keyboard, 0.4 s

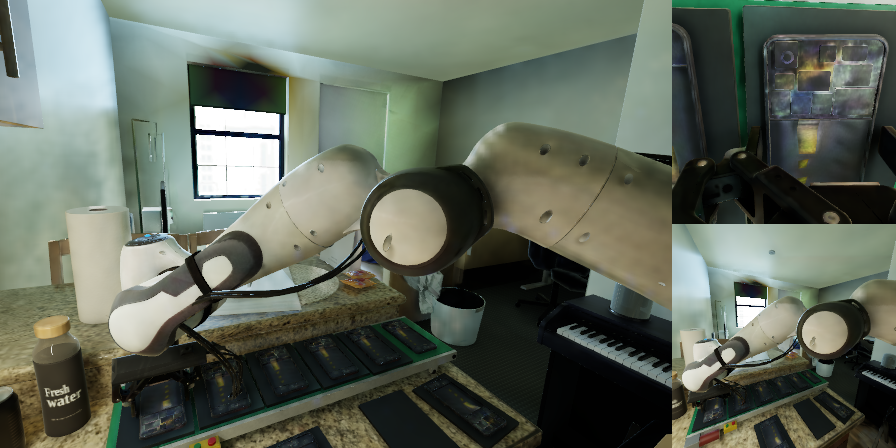R -322 486 555, -4 100 7, -87 0 -49, 86. Camera 547, 1 20 98, 100 -4 0

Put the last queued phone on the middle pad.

> d2 r17 s1 x24
